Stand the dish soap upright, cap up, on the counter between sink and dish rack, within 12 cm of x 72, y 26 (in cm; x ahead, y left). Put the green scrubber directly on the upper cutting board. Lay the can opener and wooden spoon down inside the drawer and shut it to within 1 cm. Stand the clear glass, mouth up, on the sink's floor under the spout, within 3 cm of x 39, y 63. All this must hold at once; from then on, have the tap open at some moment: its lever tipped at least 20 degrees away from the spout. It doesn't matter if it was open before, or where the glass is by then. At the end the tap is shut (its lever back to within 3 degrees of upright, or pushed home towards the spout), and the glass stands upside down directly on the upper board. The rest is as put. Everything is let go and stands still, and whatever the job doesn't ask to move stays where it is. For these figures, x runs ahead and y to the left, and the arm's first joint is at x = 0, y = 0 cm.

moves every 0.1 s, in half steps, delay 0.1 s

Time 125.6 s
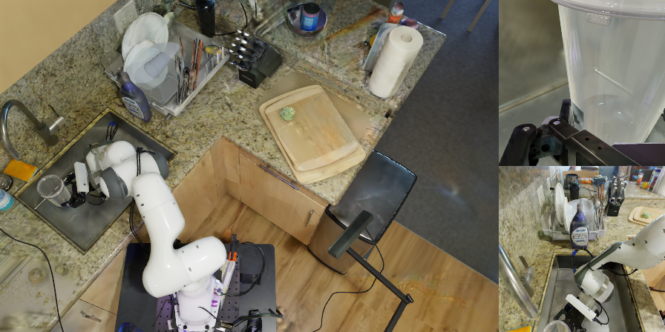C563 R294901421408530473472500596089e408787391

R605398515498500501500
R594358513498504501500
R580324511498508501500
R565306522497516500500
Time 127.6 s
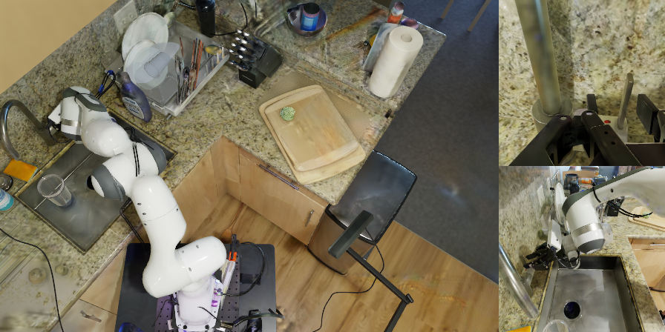C563 R297840487417535543546500589045e410763383

R482512536500504500485
R493506525500504500487
R497502517
R498504511
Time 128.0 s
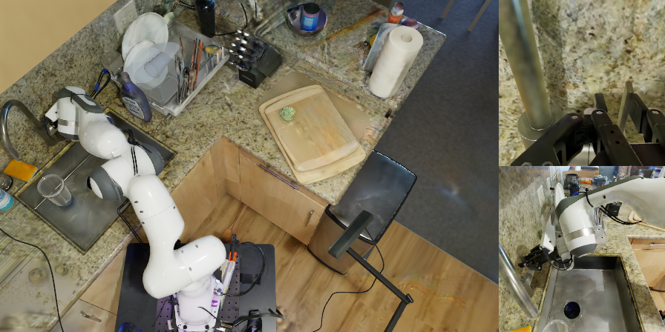C563 R295841491417535544547500588030e407769384

R499506508
R498508507
R499508506
R498506504
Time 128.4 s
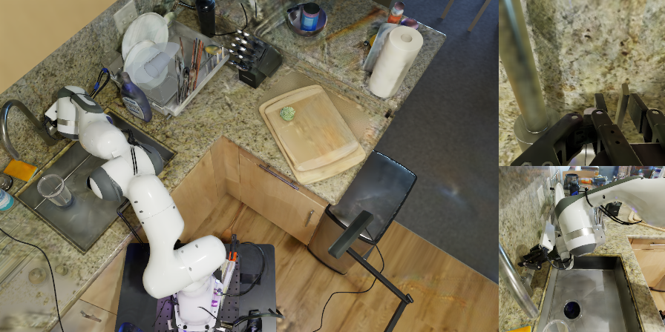C563 R295841492417535544547500588030e407769384

R500504503
R511506515
R521508529
R530514540
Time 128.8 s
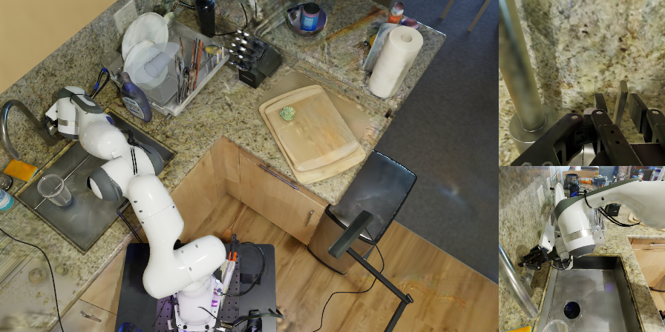C563 R295842493418535544547500588030e407771385

R533518545
R531522542
R533522545
R527514537
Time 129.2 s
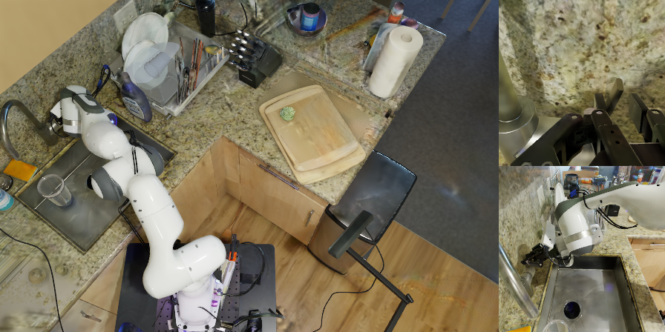C563 R299846498418537544547500588030e407774386

R522506531
R519498523
R517492520
R517492517
